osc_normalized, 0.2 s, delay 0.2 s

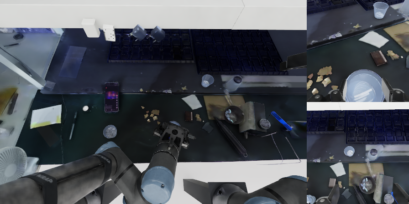R 376 -356 399, 46 1 -89, 2 -100 -1, 88. L 297 -74 83, 66 -27 -70, -38 -92 -1, 61. Camera 138 19 691, 42 -1 -91, 0 -100 1

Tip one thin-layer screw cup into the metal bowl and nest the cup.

[0.000, 0.000, 0.000, 0.000, 0.000, 0.000, -1.00, -0.016, 0.003, 0.013, 0.002, -0.005, 0.000, -1.00]
